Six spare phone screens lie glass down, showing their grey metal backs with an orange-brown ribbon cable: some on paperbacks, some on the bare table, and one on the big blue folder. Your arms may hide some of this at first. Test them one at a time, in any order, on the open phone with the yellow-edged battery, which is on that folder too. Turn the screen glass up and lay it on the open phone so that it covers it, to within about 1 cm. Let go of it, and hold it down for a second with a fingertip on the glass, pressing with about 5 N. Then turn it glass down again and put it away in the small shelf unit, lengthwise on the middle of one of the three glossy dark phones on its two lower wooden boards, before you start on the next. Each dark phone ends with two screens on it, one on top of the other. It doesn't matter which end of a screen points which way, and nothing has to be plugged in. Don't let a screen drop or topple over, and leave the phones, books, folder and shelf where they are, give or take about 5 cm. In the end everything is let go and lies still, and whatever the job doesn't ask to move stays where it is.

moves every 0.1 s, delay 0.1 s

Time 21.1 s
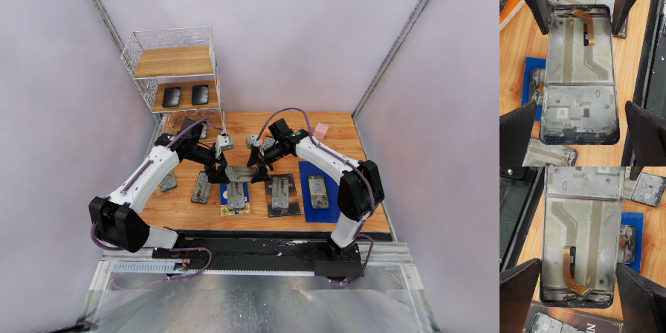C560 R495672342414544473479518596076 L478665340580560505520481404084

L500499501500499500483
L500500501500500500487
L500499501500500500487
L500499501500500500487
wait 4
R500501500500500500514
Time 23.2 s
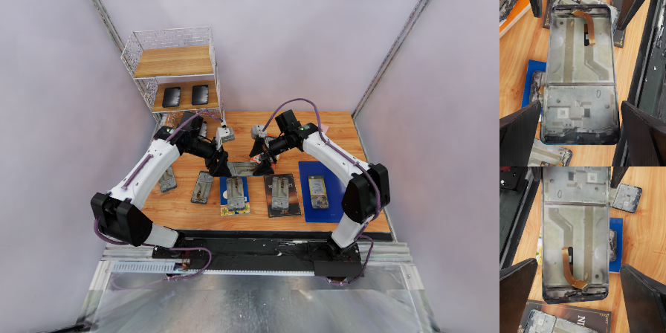C560 R497661347411541481484510598083 L479660343580560505525475407076

R504479504519515502500 L499500500475486498490
R504479505521518503500 L499499499473485498490
R503479511523519505500 L500497500473484498490
R504482516523521506500 L500496500472484498490
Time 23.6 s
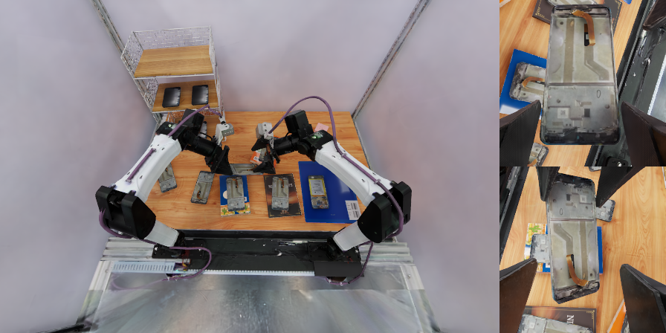C560 R499651345407538497494492599083 L479660343579561502536457417076

R506487518523522506500 L500495501472484497490
R507490518523522507500 L500495503472484497490
R508493517524523508500 L500495504473483497490
R509493516524523509500 L500495504473484497490
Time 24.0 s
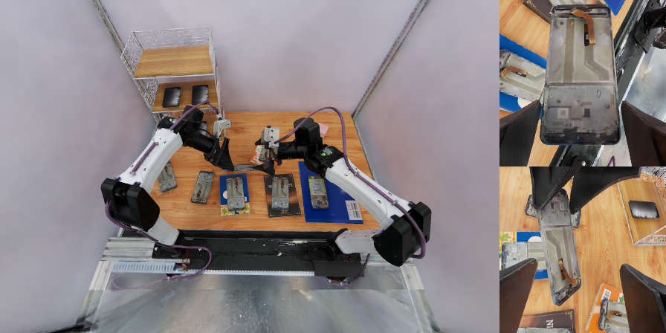C560 R500646346406529518509471595083 L480659345580560500546439436076

R510494516525524510500 L500494504473484497490
R511494516525524511500 L499494505473484497490
R510500514525523512500 L499495505473483497490
R509504512525522514500 L499494505473483497490
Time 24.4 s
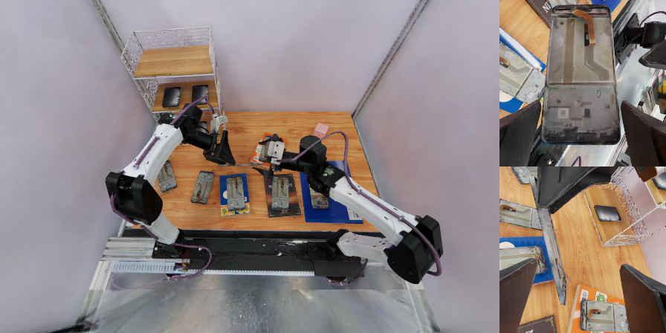C560 R502646345408515536525453585083 L479658347581559499553426459076

R502510513522518513500 L500494505473484497490
R497512516519515511500 L500493507473484497490
R495512518514512508500 L500494506475485497490
R496516517509510504500 L499495505477487497490
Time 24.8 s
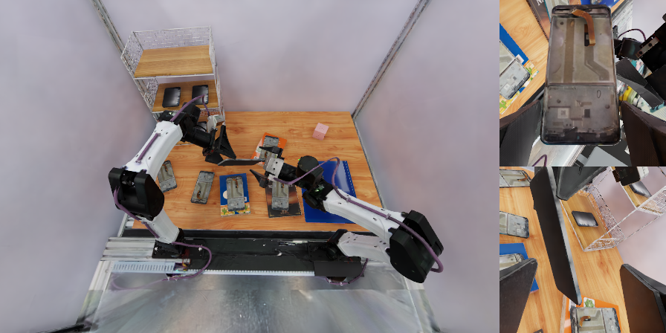C560 R500652346411501545537444574083 L479657349582558498557419485076

R499517513506509502500 L499496503481489497490
R501516510504508501500 L500496503485491497490
R503515508503507500500 L500497502489494498490
R504518506501507499500 L499497503486493498490
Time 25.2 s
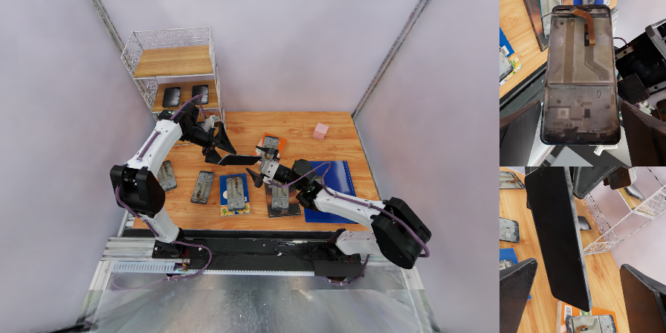C560 R497654348412496547540441571083 L479656351583556498556418502076

R505519505500507498500 L499497504484491498490
R505520505499507497500 L498498505483490497490
R505520505499507497500 L498497505480488497490
R506518505499507497500 L498497506478487497490
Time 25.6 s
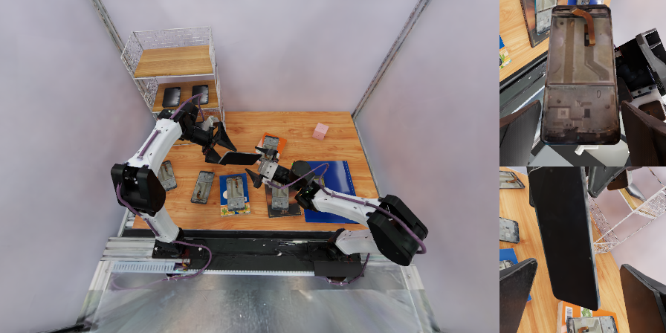C560 R497656349412496547540441570083 L479655352583556498555418517076

R507517505499507498500 L498498507478487497490
R507516505499507498500 L498500507479488497490
R507516505499507498500 L498500505484491498490
R507516505499507498500 L498501503489494498490
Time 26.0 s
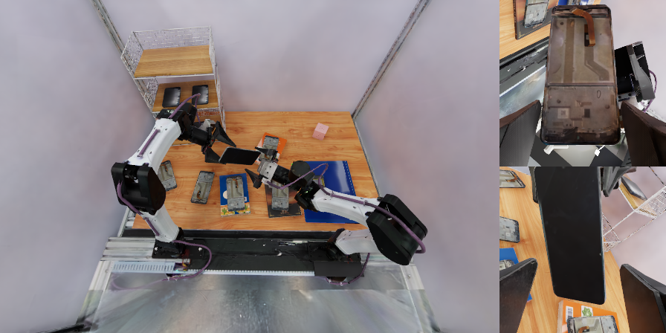C560 R497657349412496547540441570083 L479654354584554498551422537076

R506514505499506498500 L498501501493497498490
R505507505500505499500 L498502501495498498490
R503500504501503500500 L498502501496499498490
R502497502 L498502501496499498490
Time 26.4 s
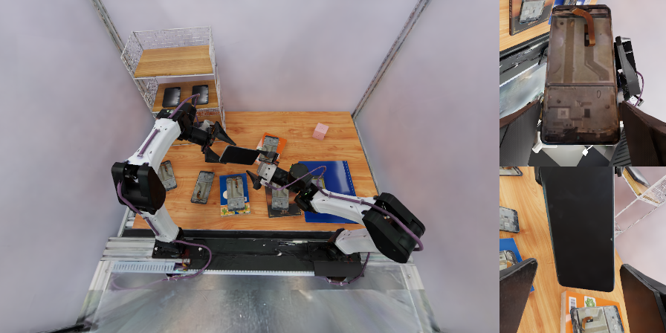C560 R498661350414499551542441569083 L479654354584554498550424542076

L498502500497499498490
L499502499
L500501498
L500502497
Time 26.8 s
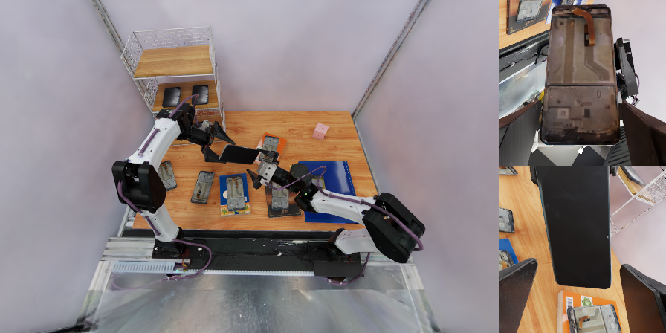C560 R498660350415498552543441568083 L479654355585552498548424544076

L500502498
L500501498
hold
hold
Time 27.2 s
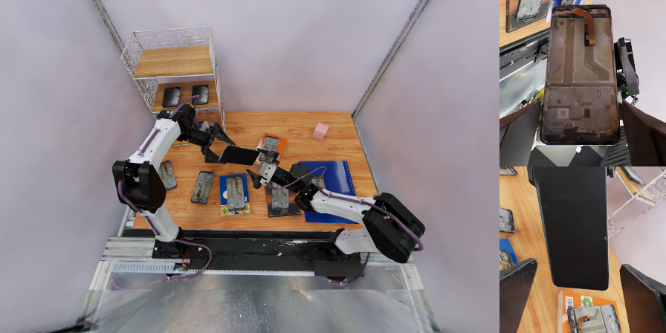C560 R498660350415498552543441568083 L479655354585552497548425545076

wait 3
R499501501
R498501503
R496502507
R493504511
R491504515
R490500516
R491491515503501503500
R491487512505501504500
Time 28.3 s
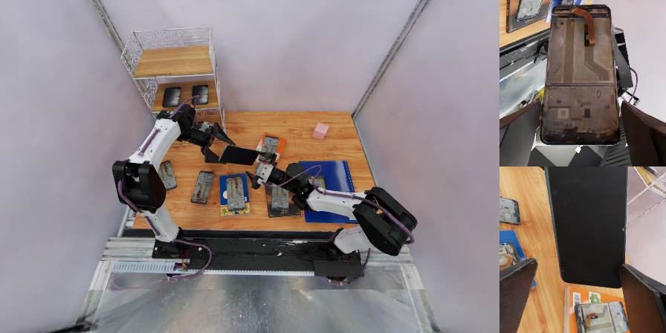C560 R497666352415503552541442570083 L479655355585552497548425545076

R492487509506502503500
R493487509507502503500 L501499498
R494488510512505502500 L501499498
R494488510516507501500 L501499497
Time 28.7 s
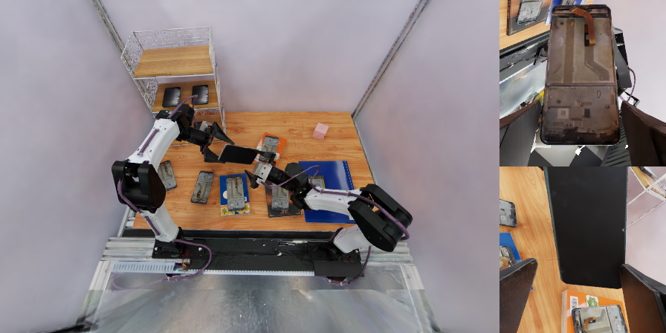C560 R496666353415501552541440569083 L478655356585552499547424545076

R495490509519509500500 L501499496
R497492507519509499500 L501499496
R500494506517509499500 L501499497
R502496505515508499500 L501500498
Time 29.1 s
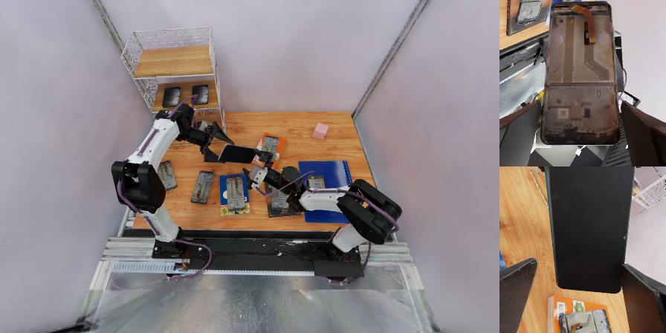C560 R494666354417495556543430558083 L478655355585552499547424545076

R502497505511507500500 L501501498
R502497505508505500500
R502496504505504501500
R502496504503504501500
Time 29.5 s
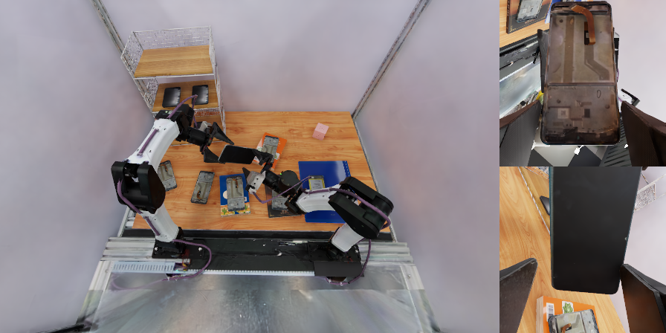C560 R494667354419491558544425549083 L478655355585552498547425546076

R502498504502503501500
R502499503501503501500
R501500503 L499500503
R501501502 L498500504
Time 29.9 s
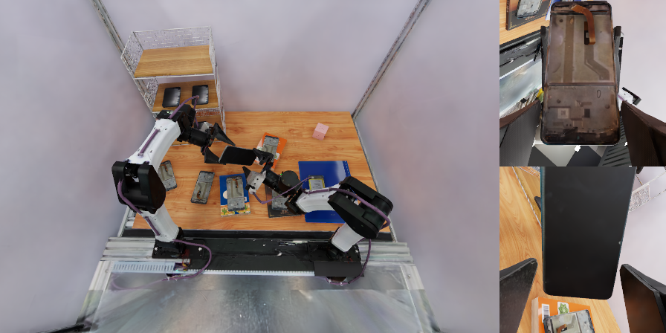C560 R494666355420489559545424547083 L479655354585552496548425546076

L498500504
L498500504
L498500504
L498500503
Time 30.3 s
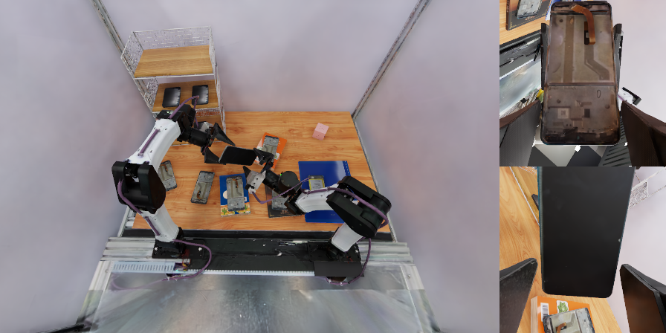C560 R494666355421488560546424546083 L479655354585552496548425546076

L499500503
L500500502
hold
hold
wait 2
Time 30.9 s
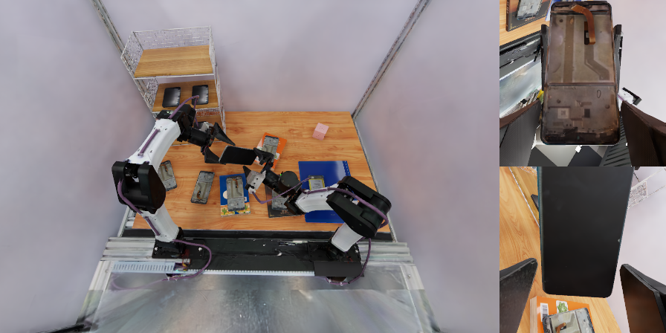C560 R494666355421488560546424546083 L479655354585552497548425545076

hold
R499500500500500499477
R499500500500500499477
R499500500500500499483
